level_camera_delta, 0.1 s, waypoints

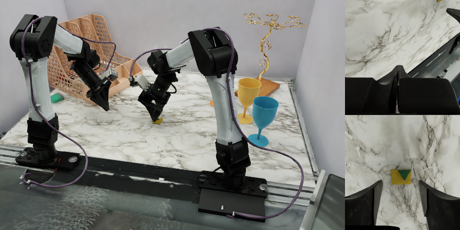R -65 645 967, -43 89 16, 27 -5 96, 62. L -255 613 961, 60 78 -17, 74 -62 -25, 0. Camera 687, 0 56 83, 100 0 0

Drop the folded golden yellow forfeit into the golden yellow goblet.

R500515500497499498500
